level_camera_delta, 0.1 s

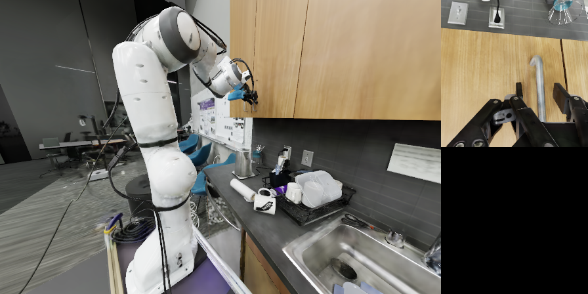R 236 -79 916, 66 61 44, -55 0 84, 45. Camera 528, 0 25 97, 100 2 0

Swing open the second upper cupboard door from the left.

R499500500500500500496
